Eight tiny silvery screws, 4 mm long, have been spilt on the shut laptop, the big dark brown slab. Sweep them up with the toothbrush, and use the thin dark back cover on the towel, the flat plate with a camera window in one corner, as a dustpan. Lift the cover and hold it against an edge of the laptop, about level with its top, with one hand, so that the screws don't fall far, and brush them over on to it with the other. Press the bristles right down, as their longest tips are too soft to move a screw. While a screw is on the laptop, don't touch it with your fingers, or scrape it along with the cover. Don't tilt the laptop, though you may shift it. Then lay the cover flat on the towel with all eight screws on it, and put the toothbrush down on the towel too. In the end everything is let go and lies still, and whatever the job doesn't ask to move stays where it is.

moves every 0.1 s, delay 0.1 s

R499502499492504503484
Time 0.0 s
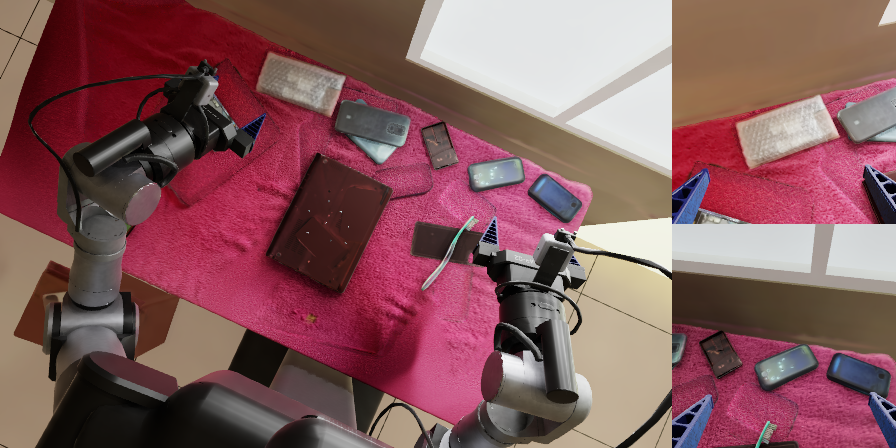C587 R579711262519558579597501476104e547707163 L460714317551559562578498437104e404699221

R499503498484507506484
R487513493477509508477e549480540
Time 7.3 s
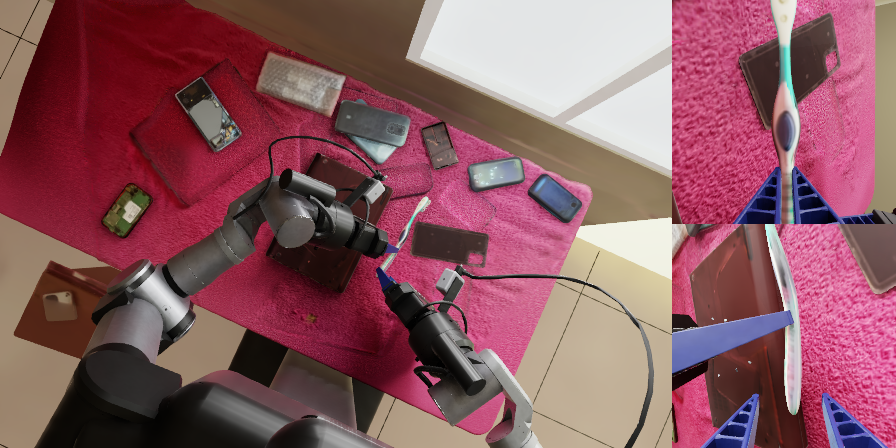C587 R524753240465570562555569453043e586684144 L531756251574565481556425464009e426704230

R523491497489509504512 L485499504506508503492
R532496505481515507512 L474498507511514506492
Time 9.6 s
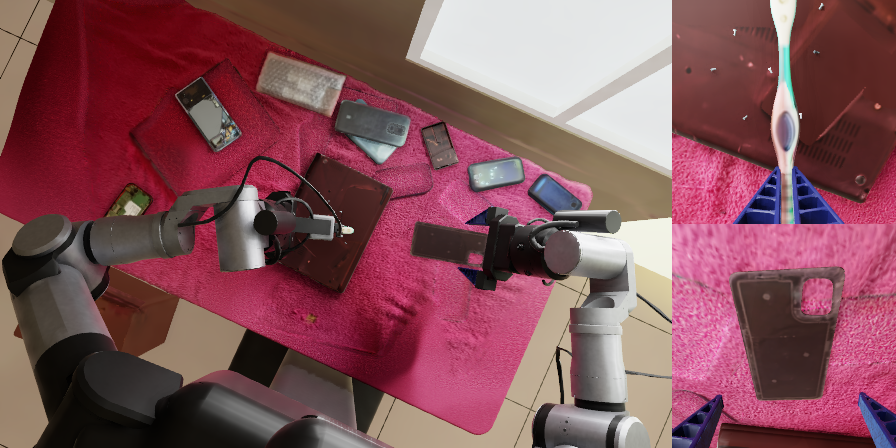C587 R565760253463593507482500402090e586679186 L479754263523597504492506401009e402683247

R504523500
R503524499
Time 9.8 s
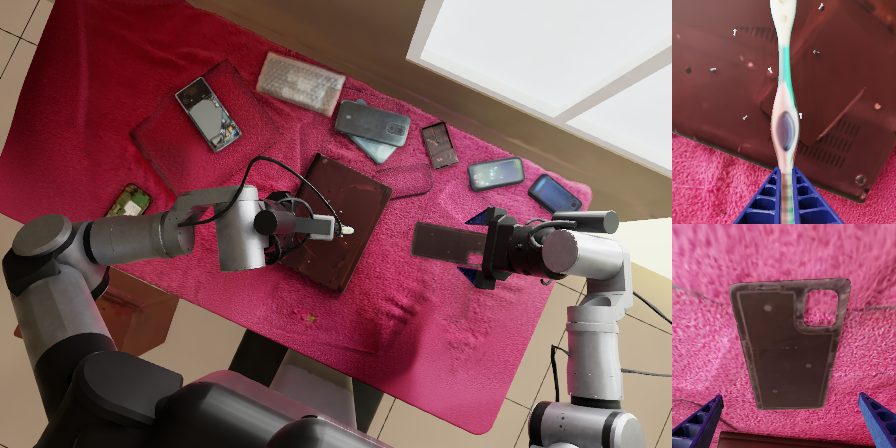C587 R565763253463593507482500402090e585679187 L479754263523597504492506401009e402683247

R504521499
R502514500
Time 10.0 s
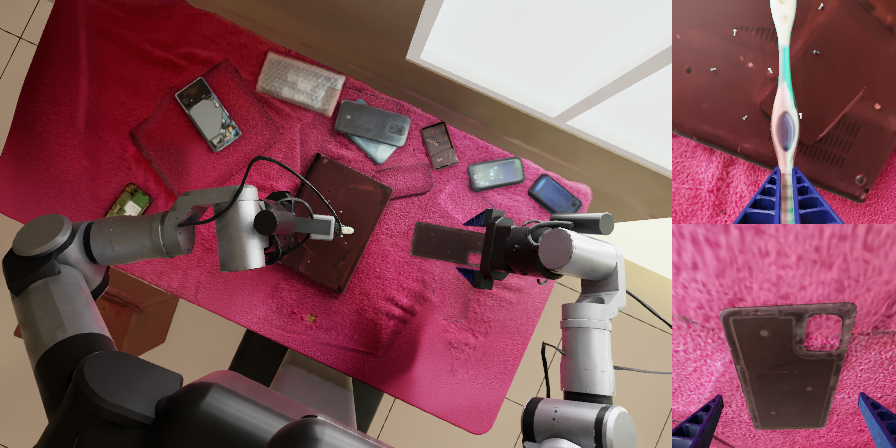C587 R565768252463593507482500402090e583681189 L479754263523597504492506401009e402683247

R502509500
R501505501501500500494
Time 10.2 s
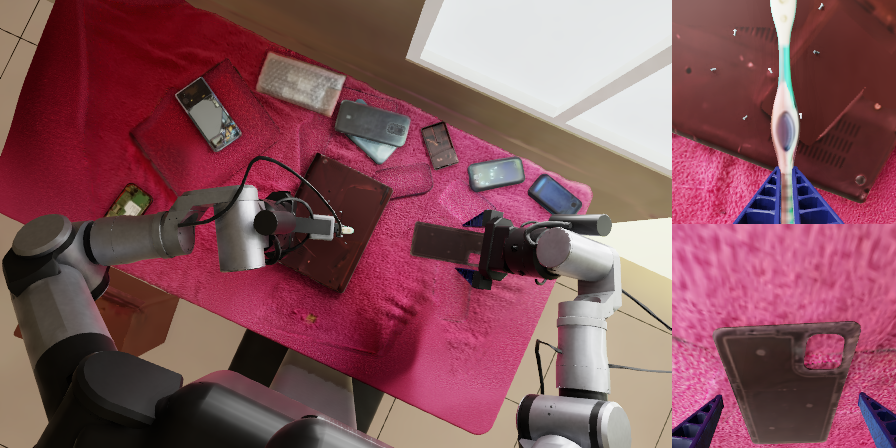C587 R566770252463593507481500402090e582681189 L479754263523597504492506401009e402683247

R501503501501500500494
R500502500500500500472
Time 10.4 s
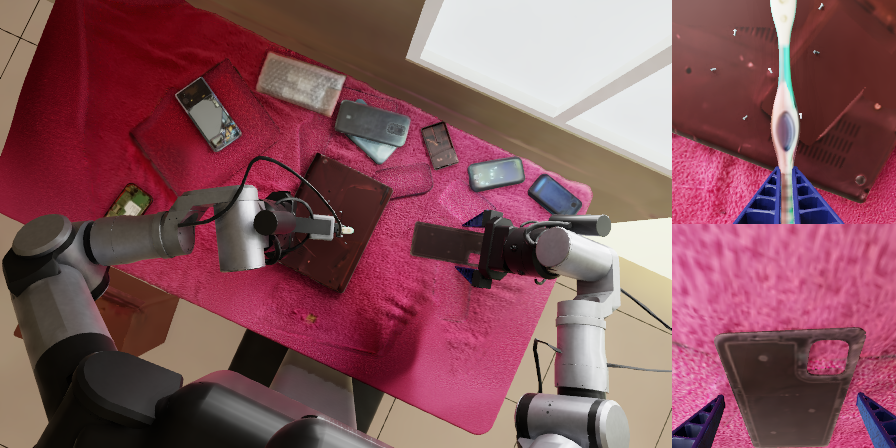C587 R566770253463593507482500402085e582681189 L479754263523597504492506401009e402683247

R500502499500500500475
R501502499500500500486
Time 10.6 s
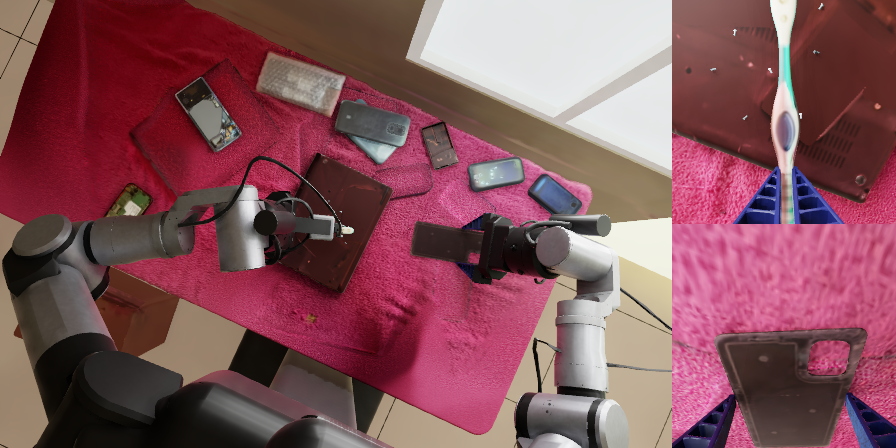C587 R566770253463593507481500402073e582681190 L479754263523597504492506401009e402683247

R501501499500500500488
R500501499500500500488
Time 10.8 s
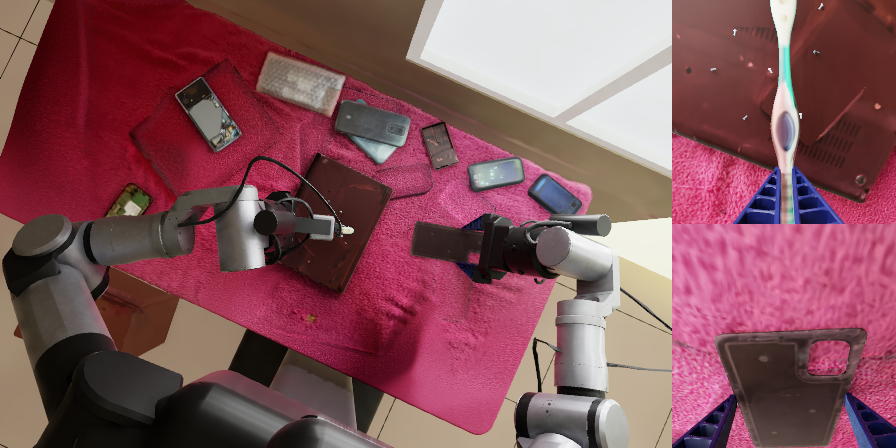C587 R566770253463593507482500402073e582681190 L479754263523597504492506401009e402683247

R500500499500500500488
R500496498
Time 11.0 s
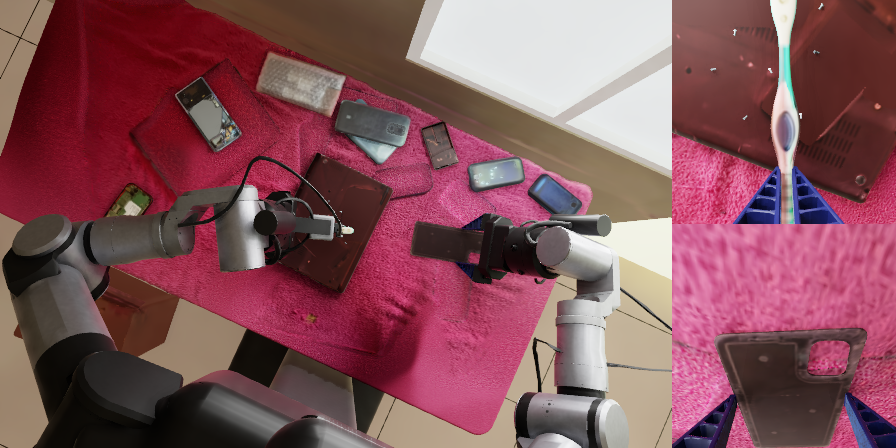C587 R566770253463593507482501402073e582681189 L479754263523597504492506401009e402683247

R499492497
R491489489500501500490
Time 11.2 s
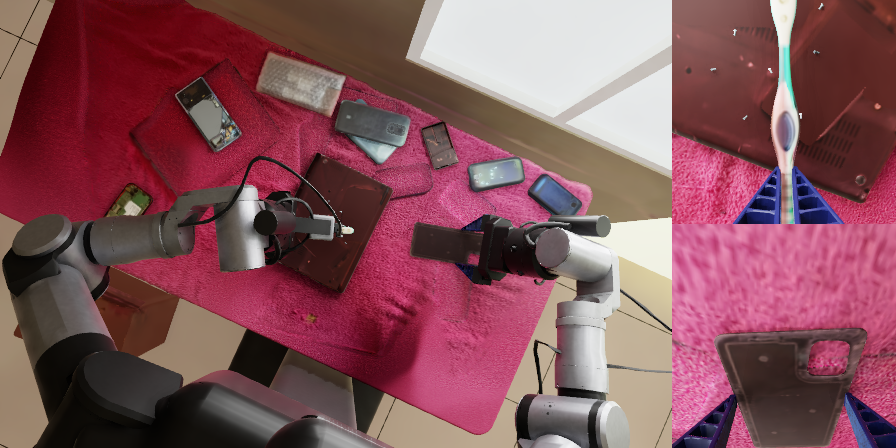C587 R565769252463593507481500402073e583681187 L479754263523597504492506401009e402683247

R483488481500502500490
R473492470501502500490
